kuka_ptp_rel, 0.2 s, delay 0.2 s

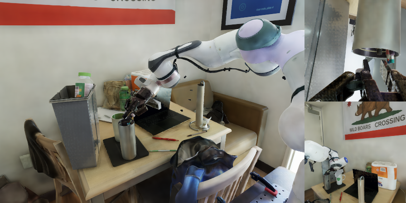R joints -36 55 53 -88 17 115 -116, 644 229 228, -23 82 -52, -94 -32 -8, 24. Camera -58 507 586, 80 -48 -36, -52 -85 -3

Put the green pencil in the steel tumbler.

PTP_REL {A1 -0.06, A2 -0.23, A3 0.10, A4 0.00, A5 0.13, A6 -0.18, A7 0.11}
